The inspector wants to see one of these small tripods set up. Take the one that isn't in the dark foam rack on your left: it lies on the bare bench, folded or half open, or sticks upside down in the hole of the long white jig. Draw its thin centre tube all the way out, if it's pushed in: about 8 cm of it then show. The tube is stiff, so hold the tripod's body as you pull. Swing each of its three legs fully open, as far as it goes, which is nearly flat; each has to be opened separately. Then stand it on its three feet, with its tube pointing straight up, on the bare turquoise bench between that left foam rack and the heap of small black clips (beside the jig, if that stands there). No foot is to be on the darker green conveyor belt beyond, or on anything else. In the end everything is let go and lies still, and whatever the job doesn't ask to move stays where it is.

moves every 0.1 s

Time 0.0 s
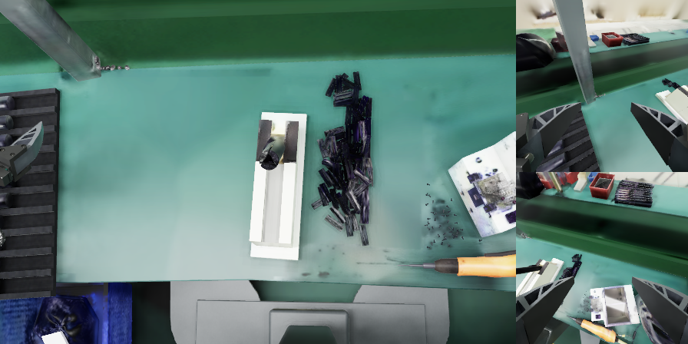C577 R577631304481582554596504528089e624572200 L404662308535557574591497459090e428651201

R487503498497504501470
R474506496494508503470
R446511492490513506482
R429515490486519507500
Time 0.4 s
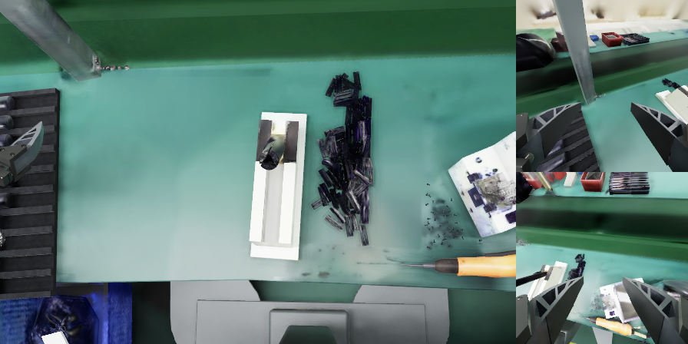C577 R569633303485585550599508515060e626578209 L404662308535557574591497459090e428651201

R412519485482522509500e481587612
R400522479477525511500e467554621
R391524473474524511500e454508620
R397522474475522507500e444486608
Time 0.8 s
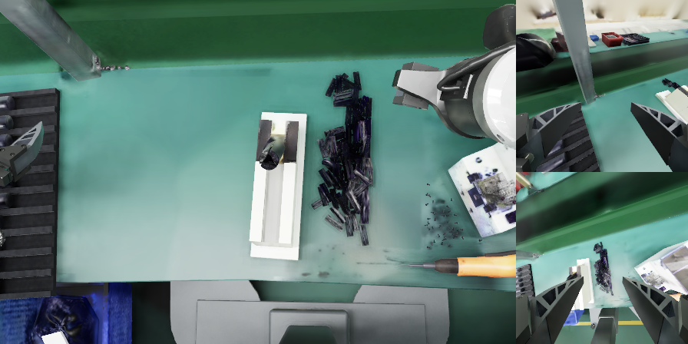C577 R534641298485594531594523475060e615596248 L404662308535557574591497459090e428651201

R409522480478524505500e437487589
R413521484480523506500e434499569
R431521488488513504500
R444521491495505502500
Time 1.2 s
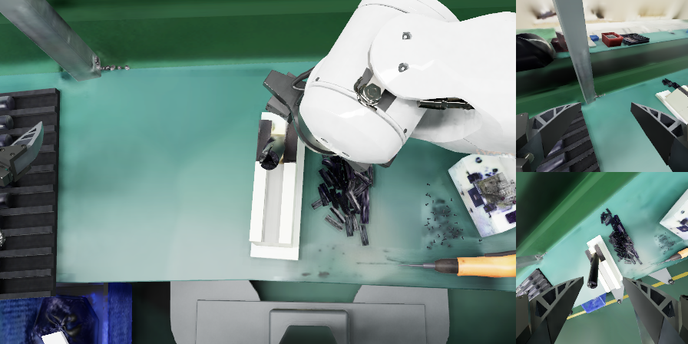C577 R505648292484598514581521446060e594594273 L404662308535557574591497459090e428651201

R463518492
R477513494
R490506498
R496502498e497496502
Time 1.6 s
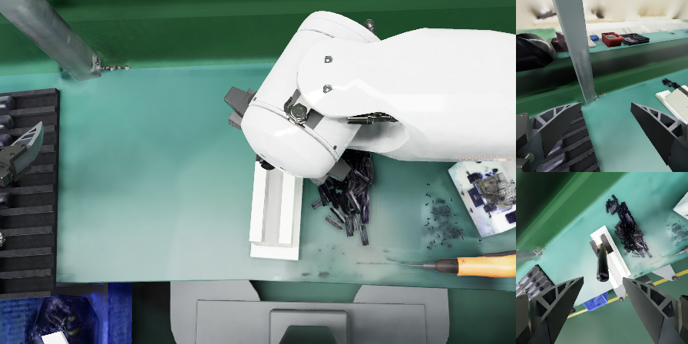C577 R494653290484598512581520445060e584597278 L404662308535557574591497459090e428651201

R499501500e500495501
hold
hold
hold
hold
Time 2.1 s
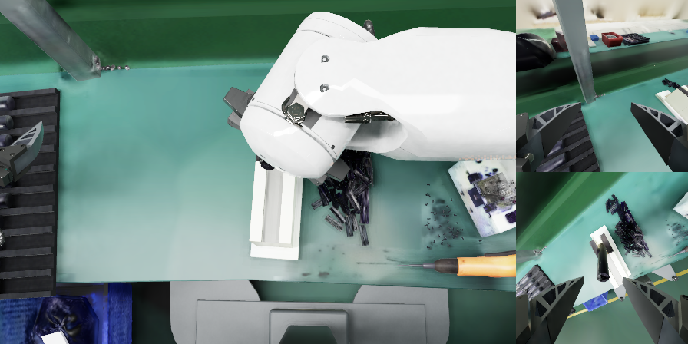C577 R494653290484598512581520445060e584596278 L404662308535557574591497459090e428651201

R499509502500499500486
R498519504500498500486
R497532504499498500492
R495539504499498500500
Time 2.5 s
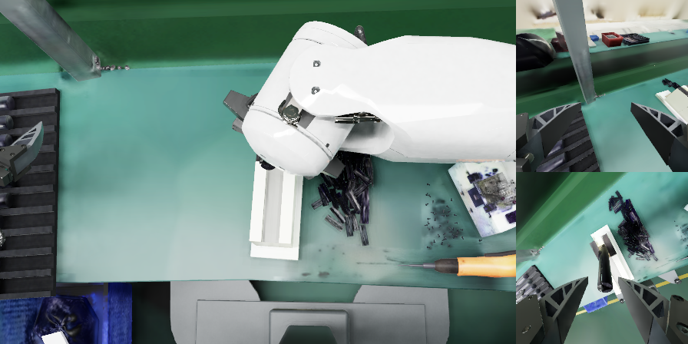C577 R493662292483598512582521447047e583599277 L404662308535557574591497459090e428651201

R496534502
R497526500
R498514500499499500460
R499506499499499499460
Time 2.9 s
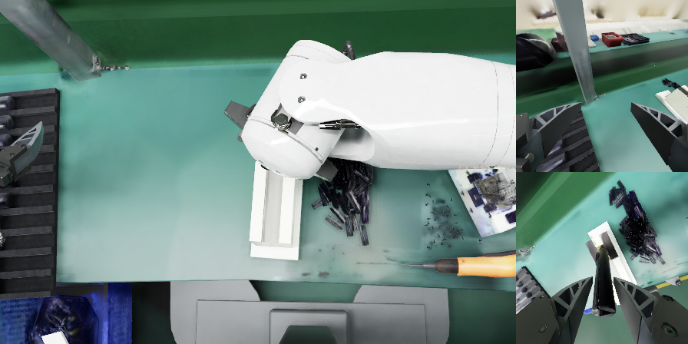C577 R492671293484598511583520448029e582604277 L404662308535557574591497459090e428651201

R499501500500500500467
R500500499500500500475
R500500500500500500475
R500500500500500500475
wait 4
R500493497
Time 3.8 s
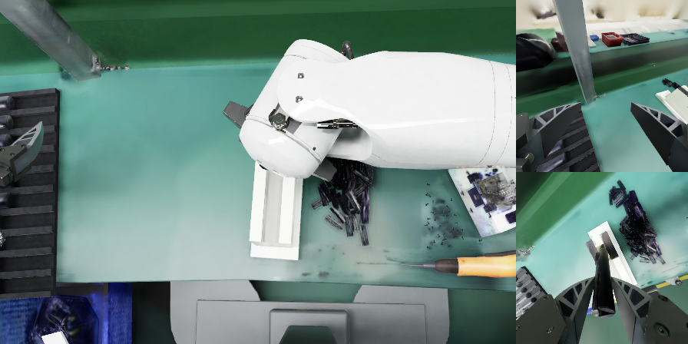C577 R492670292484598511583519447026e581603277 L404662308535557574591497459090e428651201

R500486494
R499471489 Le490494489
R498460485 Le487492486
R496455483 L505500497499504500460
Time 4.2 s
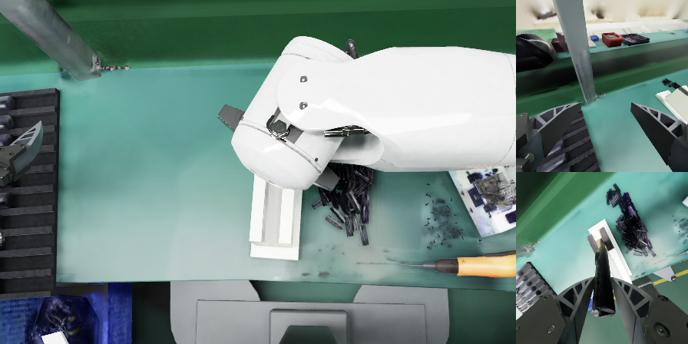C577 R492659287484598510583518447026e581598278 L405662307535557574591497459083e425649199

R496456483 L511494498501507498460
R496460485 L518486499504514497460e475486493
R497464487 L525482499505519495463e467482494
R503478498509489504490 L525484496504520496475
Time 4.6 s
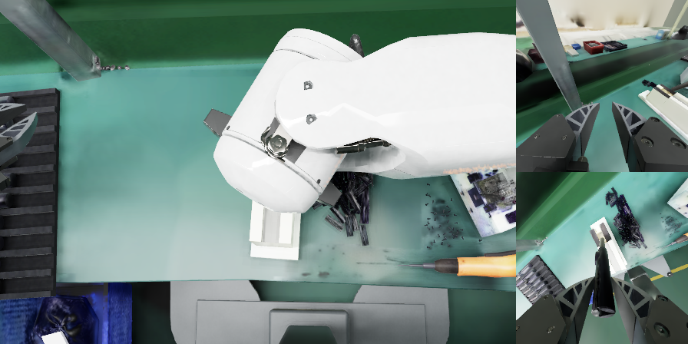C577 R491644281482598512584521451026e582591279 L413656306554551567579496439026e417645198

R509490509518478506490 L526483497504520495490
R516497513522473508490 L527480499505520495500e471482508
R518498513524470509490 L527478500505520495500e468479509
R521499513524470508490 L527482497503520495500
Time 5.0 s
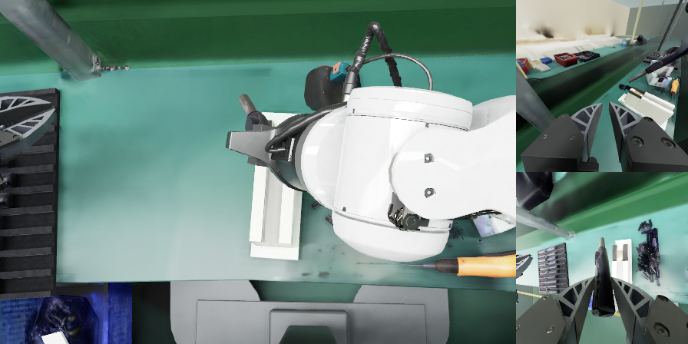C577 R495641287460586532591542501026e600592268 L425648305575543550557496418020e407639202

R521499513525469508490 L527481498504520494500
R522500513525470508490 L528481499505520494500e468471515
R524501513524471508490 L529485496504521495500e466466517
R524501514523471508490 L530488499503518493500
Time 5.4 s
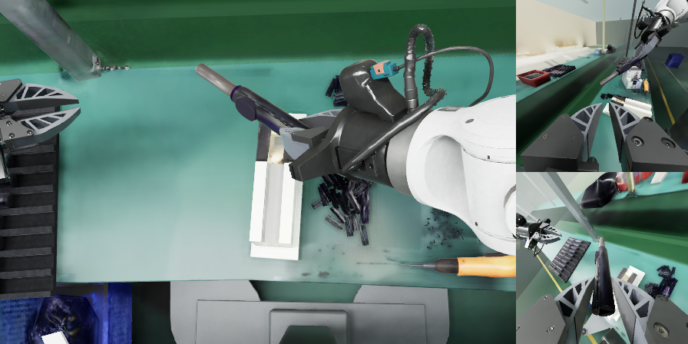C577 R500639292435567536573544552026e618593247 L436642303589535530532500405020e398631208

R524502516524470508490 L533487500502516490500
R525502517526468508490 L541488499501514485500e494492521
R527503516528464508490e505500485 L544491497500513483500
R528504515529464508490 L543496500500510483500
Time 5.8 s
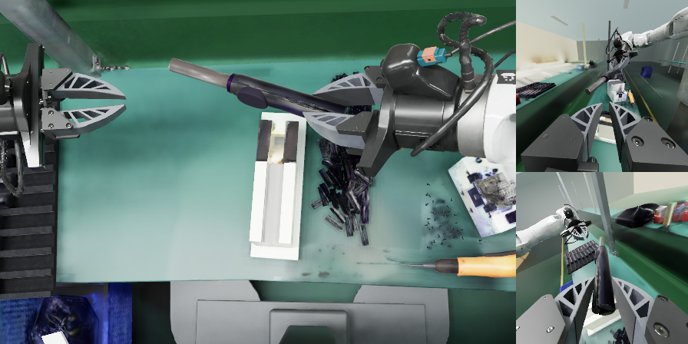C577 R505637298415546524540528587026e622592235 L451639302598518510510500401020e396629218

R528506514528464507490 L542495500500510483500
R522508511520474504490 L530496499499508488500e501499516
R512505512510488502490 L518497499498504492500e498496511
R503500505504495501490 L506497502498500495500
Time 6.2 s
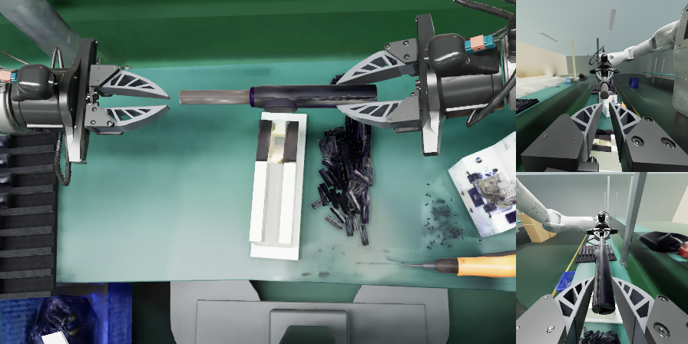C577 R514638301406535502502501600026e621594240 L464638301600502497497502400020e398631225

R501500503 L501499504498498497500
L499498504498498498500
L499498503498498498500
L499498503498498498500
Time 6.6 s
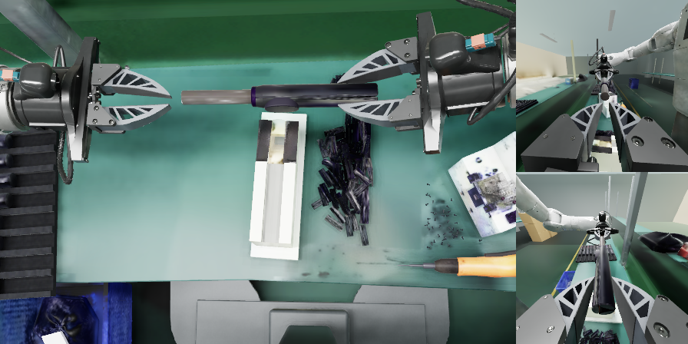C577 R514638302406535501501501600026e620594240 L465638302600501497497502400020e398631226

L498499503498498498500
L498500502498498499500
hold
hold
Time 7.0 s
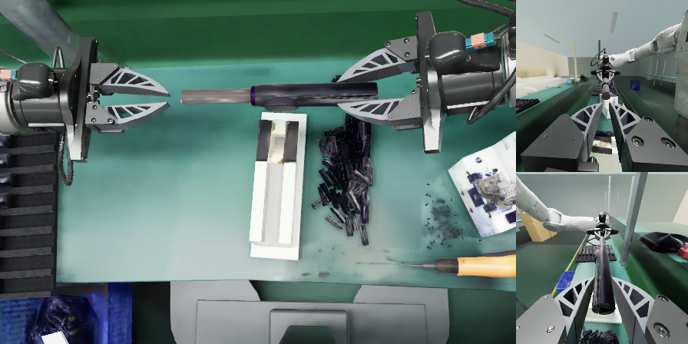C577 R514638302406535501501501600026e620594240 L465638302600500499499500400020e398631225

hold
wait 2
L505497500
L510493499500500502500
L519494498e492490500
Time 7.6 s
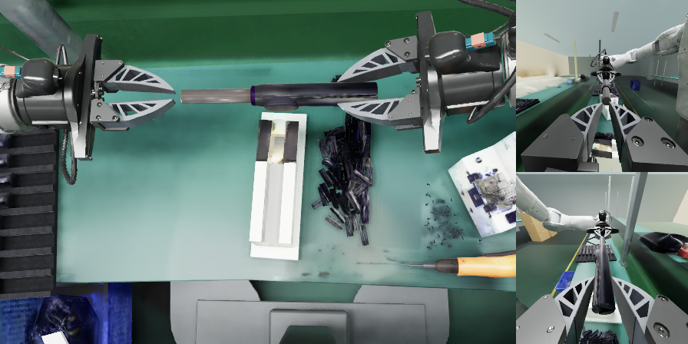C577 R514638302406535501501501600026e620594240 L468636303600501499499500400020e398630225

L526497498e493491502
L534500497
L539499498
L536499497
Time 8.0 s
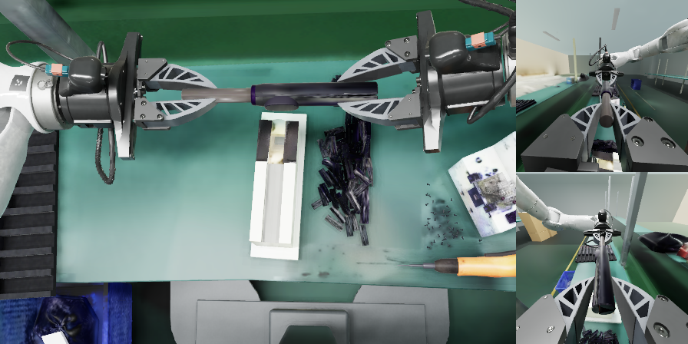C577 R514638302406535501502501600026e620594240 L481636302600502499499500400020e398630226

L532499498
L522499499
L515499499e500498505
L507499500e497496503
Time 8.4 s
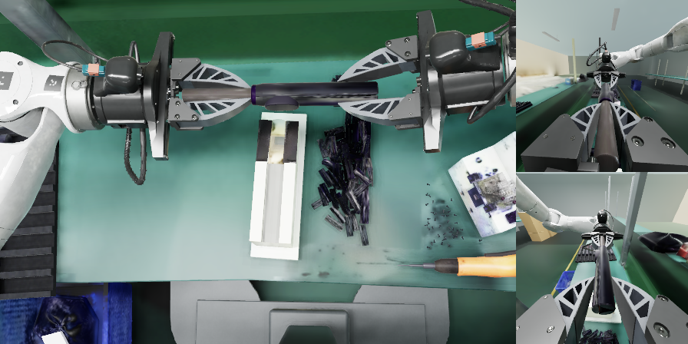C577 R514638302406535501502501600026e620594240 L489636302600502499499500400020e399632227

L502499499
L502499499
L502499499
L501499499
L501499499
L502499499
L502499499
L501499499500501500480
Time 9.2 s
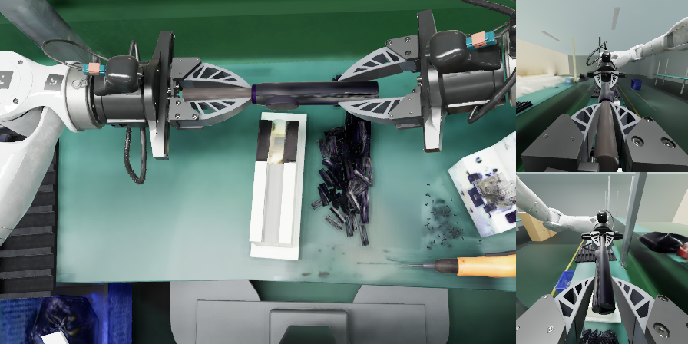C577 R514638302406535501502500600026e620594240 L489636302600502499499500400018e399631228

L501499499500501500480
L501499499500500500485
L501499499500500500485
L501500499500500500485
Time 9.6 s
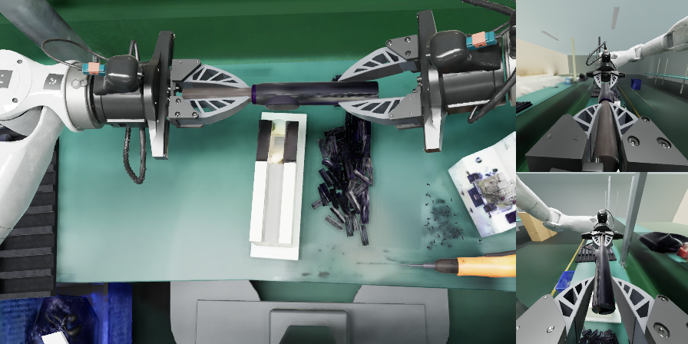C577 R514638302406535501502500600026e620594240 L489636302600502499499500400016e399631228

R499500500500500501514
R499500500500500501513
R499501499500500500510
R501502500
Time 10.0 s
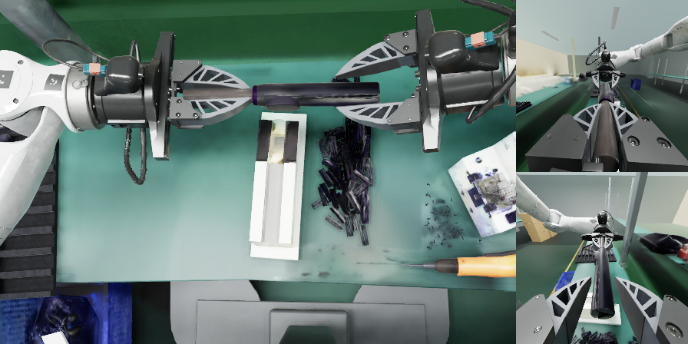C577 R513638302406534501501500600037e620594240 L489636302600502499499500400016e399631228

R501502500
hold
R509500500500500502500
R516499500500500503500
R528499501500500505500
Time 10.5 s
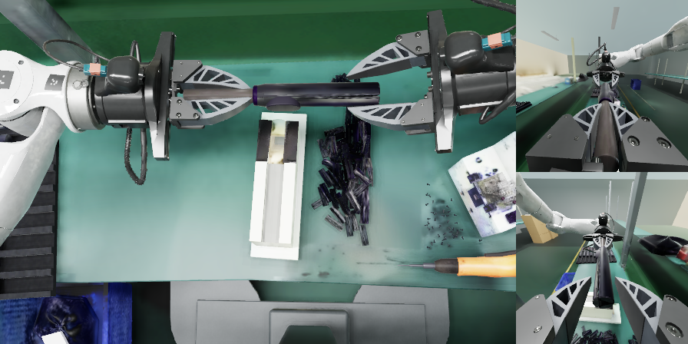C577 R516637302405532501501500600037e621594239 L489636302600502499499500400016e399631228

R536497500500500508500
R531499502499501505500
R520501501499501503500
R509499500 Le496495502
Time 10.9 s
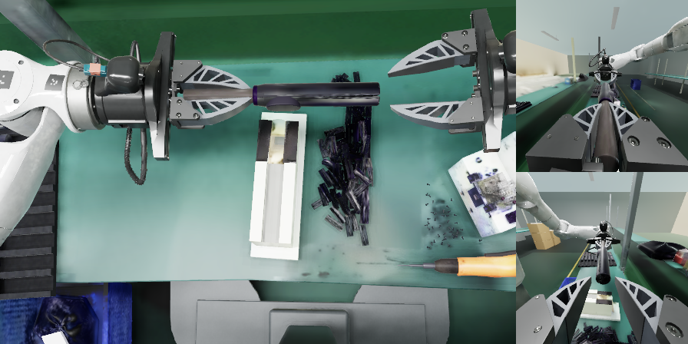C577 R527636302403524500500500600037e622594235 L489636302600502499499500400016e399631228

R504501501 Le496495502
hold
hold
hold
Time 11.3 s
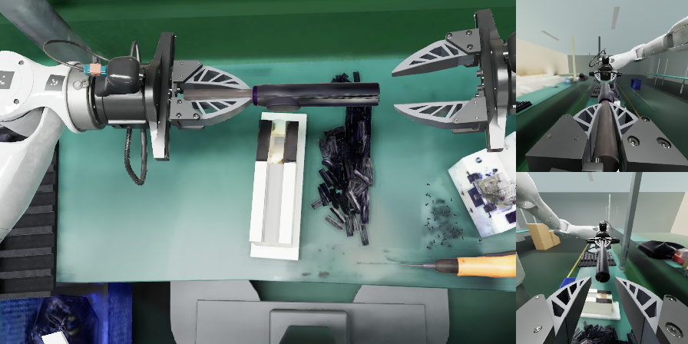C577 R528636302403523500500500600037e623594234 L489636302600502499499500400016e398630228

R497501500500500500463
R494502500500500500463
R492503499500500500477
R491503498
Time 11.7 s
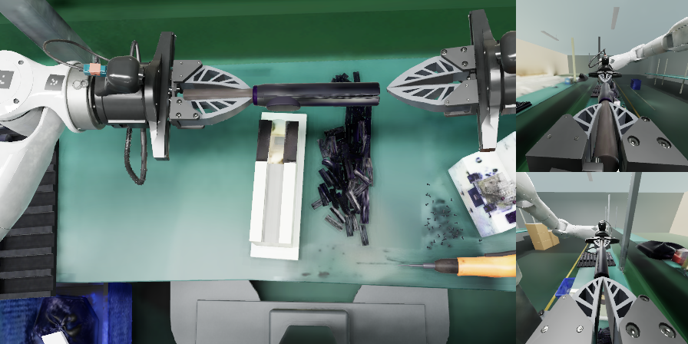C577 R527637302403523501501500600000e622594235 L489636302600502499499500400016e398630228

R489503498
R488503499
R487503499
R487504499
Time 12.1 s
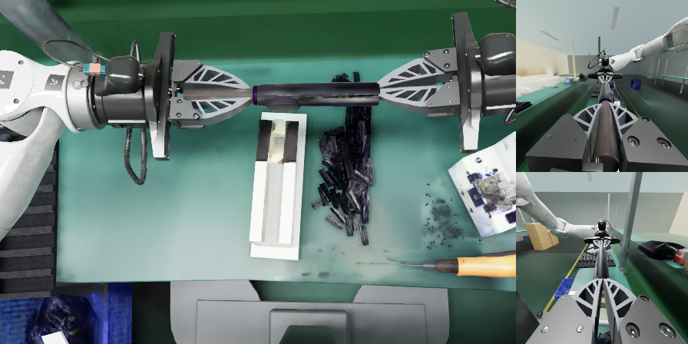C577 R522638302403523501501500600000e621595237 L489636302600502499499500400016e398630228

R490492504
R494480509
R485460521
R476449529
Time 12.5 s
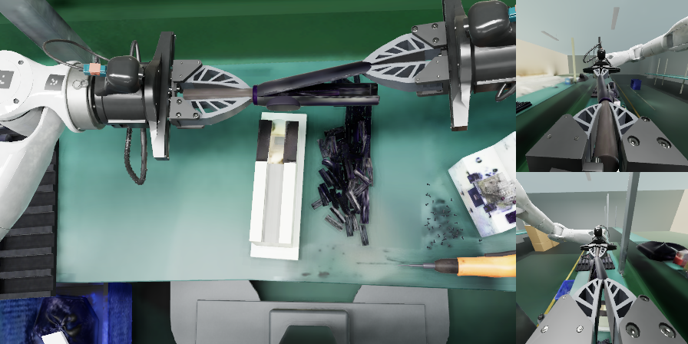C577 R517628308403524500501502600000e620594242 L489636302600502499499500400016e398630228

R462451526
R454460521
R463476511
R475486505
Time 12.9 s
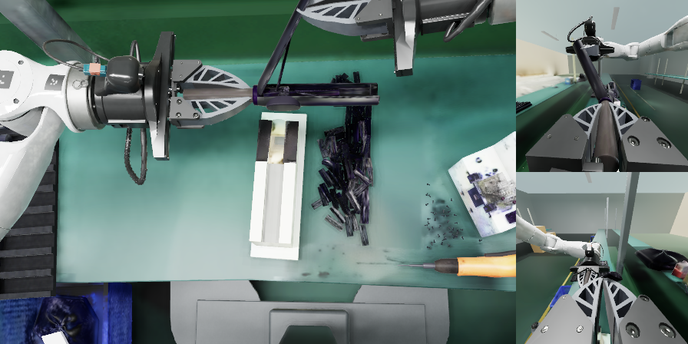C577 R503615314403523500501501600000e614593252 L489636302600502499499500400016e398630228

R502504498
R522513491
R543538479
R552556468
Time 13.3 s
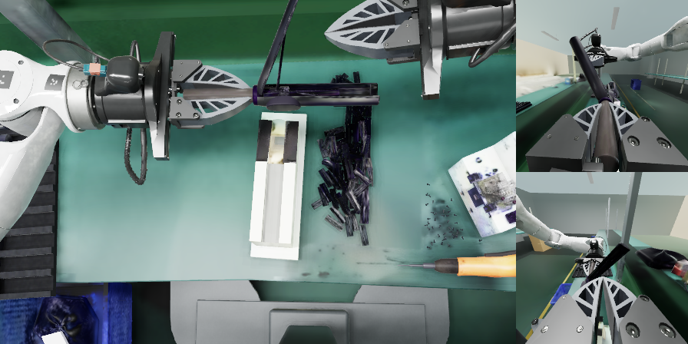C577 R510621311403522500500499600000e617594247 L489636302600502499499500400016e398630228

R538554471
R519540478
R505518488
R502507496
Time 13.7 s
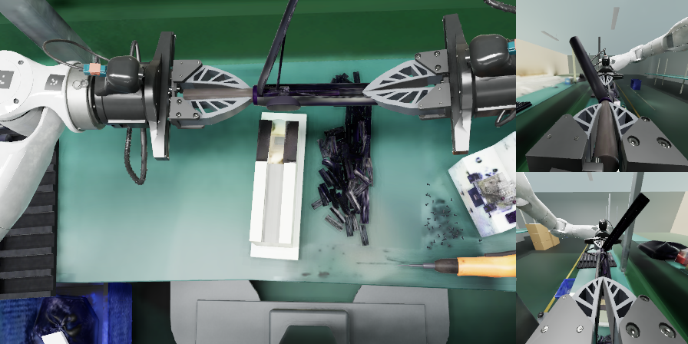C577 R520638302403523500500501600000e621595238 L489636302600502499499500400016e398630228

R498499488
R496499476
R485500457
R473500444
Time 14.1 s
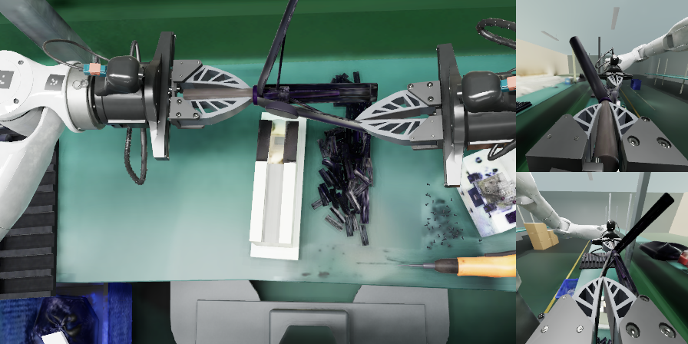C577 R516638290403523502502500600000e623594232 L489636302600502499499500400016e398630228

R461499447
R454498458
R463498473
R475498483
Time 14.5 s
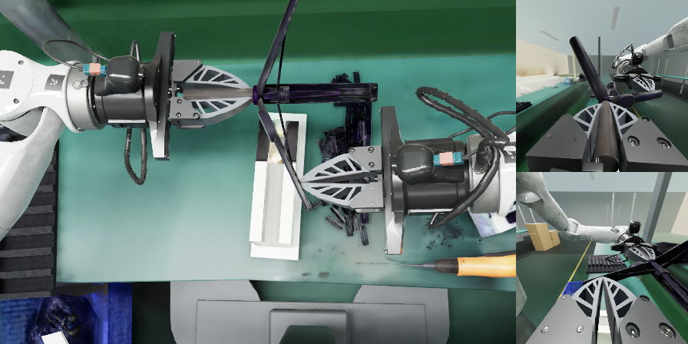C577 R501637276403523501501500600000e624594230 L489636302600502499499500400016e398630228

R502500503
R523500514
R544501544
R555501564
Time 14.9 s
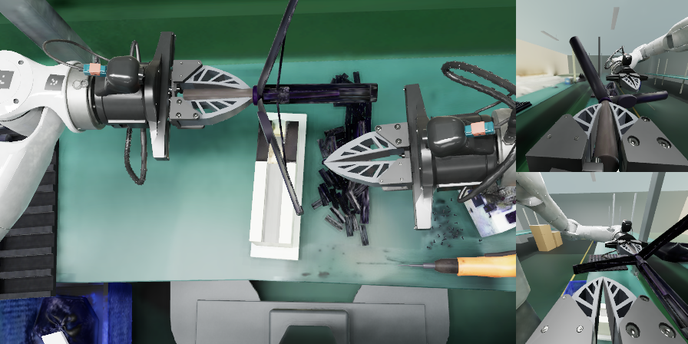C577 R512638286403523499499502600000e623594231 L489636302600502499499500400016e398630228

R540501562502502499500
R520500549
R505498524
R501498509
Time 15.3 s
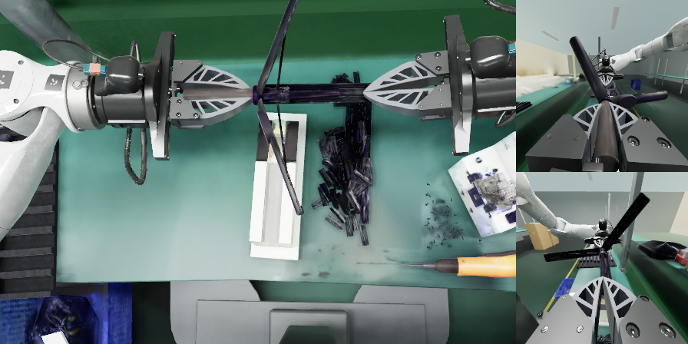C577 R520638302403524501501500600000e621596238 L489636302600502499499500400016e398630228

R498509506
R496519512
R484537520e484524526
R473548527e475532535
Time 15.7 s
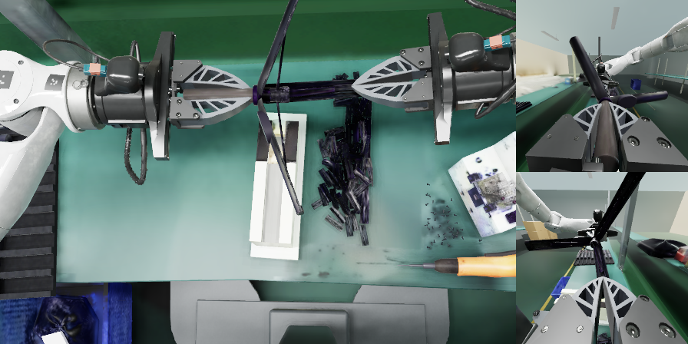C577 R516648308403524501501500600000e617601245 L489636302600502499499500400016e398630228

R459542524
R453533520
R462519510
R476510504
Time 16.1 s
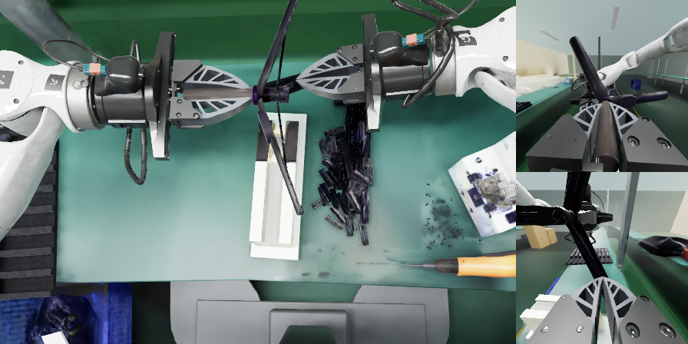C577 R501659315403523501501500600000e606610256 L489636302600502499499500400016e398630228

R490504502
R496502500
R498501499 L501498499
R498501499 L501499499
R498501499 L501499499
R498501499 L501499499
R498501499 L501499499
R498501498 L501499499
R510499498 L497502499499499504490
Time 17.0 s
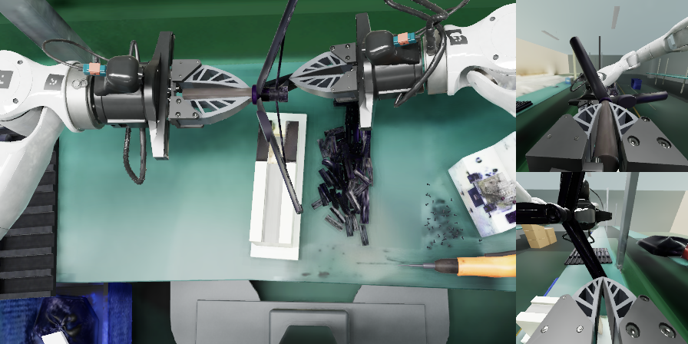C577 R500660315403523500500500600000e606610256 L489636302600503499499499400016e397628228

R521496498 L493506499498498508490
R543487500500501496500 L480516502496495519490
R557477501500501492500 L471524502494492527490
R561469503501501488500 L464526502494491532490
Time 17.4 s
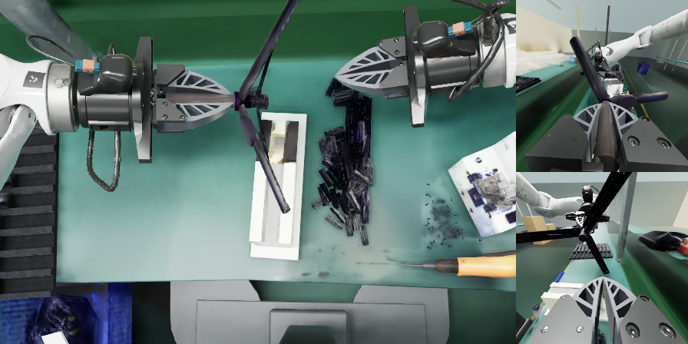C577 R517654314405532500500501600000e613604250 L481643302595532506509492401016e390619226

R556468501501501487500 L463528501493492534490
R539475501501501490500 L462526502494492534490
R525484501501501494500 L463524503494491533490
R511492500 L465524503494491533490
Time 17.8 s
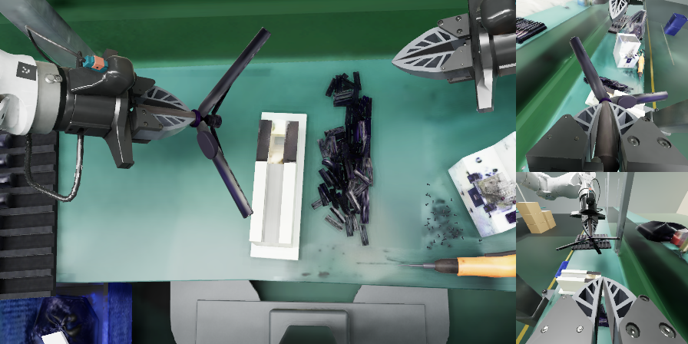C577 R531646314410543500501501600000e618596244 L466656302567574509527488404016e385607227

R505496501 L467522504494492533490
L471519504494492533490
L472518506496494529490
L486506508499497519490e500422536
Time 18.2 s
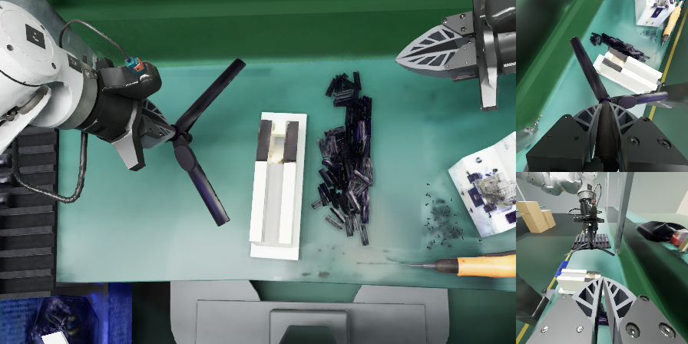C577 R532646315410543501501501600000e619596244 L458665300535594504537490408016e386600238

L474511509497492527490e519385554
L461518509495487539490e548367573
L441541511496486538490e546389565
L412561516499485538490e541412551
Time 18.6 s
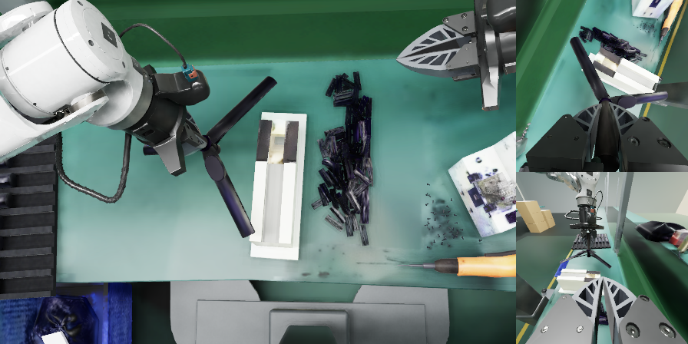C577 R532646315410543501501500600000e619596244 L466672298526597497536488408016e391585253

L403578520502485534490e537442543
L414586520503487527490e534476538
L442566514503492517490e526498528
L480538501500499506490
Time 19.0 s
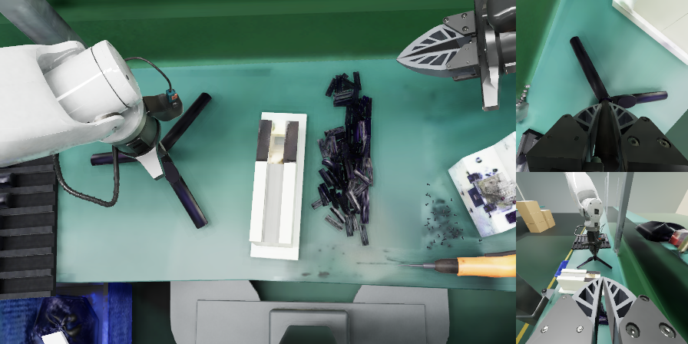C577 R532646315410543501501500600000e619596244 L444699303501600501549500413016e401576265

L499515500
L497506501
L497501503
L498501503
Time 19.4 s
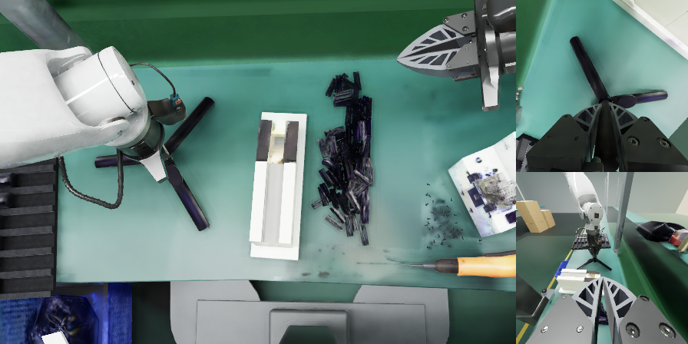C577 R532646315410543501501500600000e619596244 L444701302500600500549500413016e402578266

L498500502
L498500502
L499500502
hold
L499502501
L499504500
L500505500
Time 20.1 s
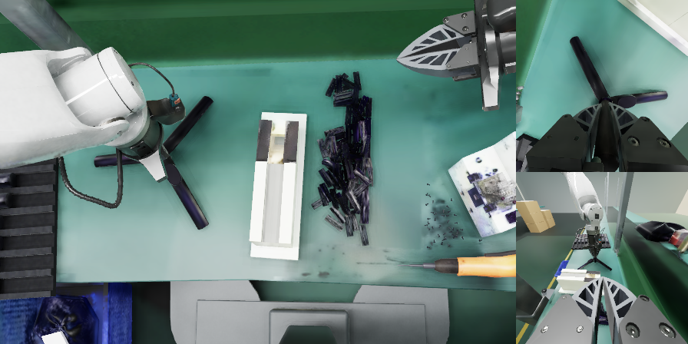C577 R532646315410543501501500600000e619596244 L443702303500600501549500413016e402578266

L500504500
L501504500e508496506
L500500500
hold
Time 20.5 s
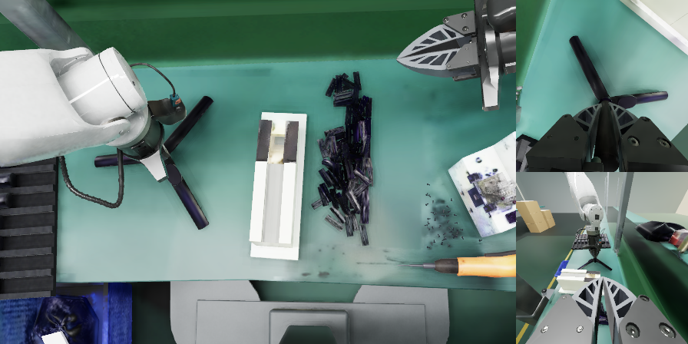C577 R532646315410543501501500600000e619596244 L443702303500600500549500413016e404577268

L500499499
L501499499
hold
hold
L500499499500499500525
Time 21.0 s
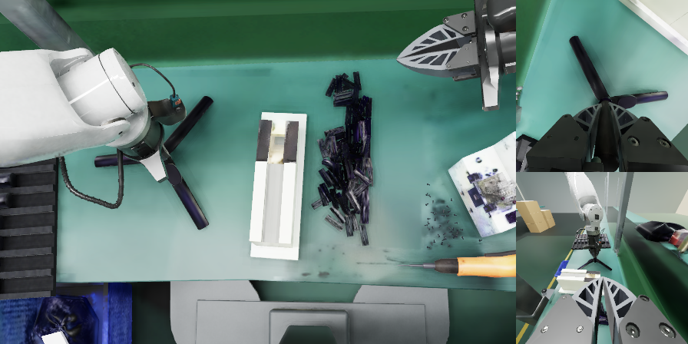C577 R532646315410543501501500600000e619596244 L443702303500600501549501413016e404577268

L500499499500499500525
L500499500500500500519
hold
hold
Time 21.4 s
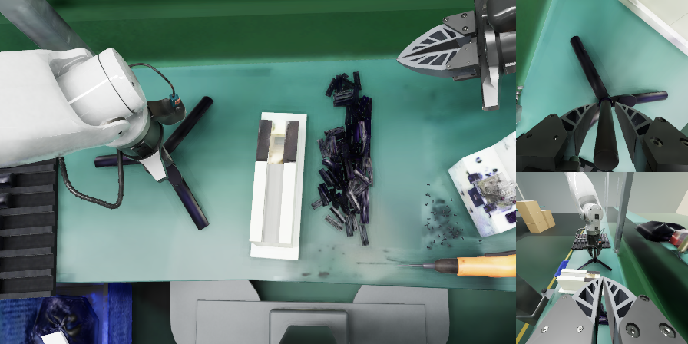C577 R532646315410543501501500600000e619596244 L443702303500600501549501413040e403576267

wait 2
L500486500
L500472500
L501449502
L500432502
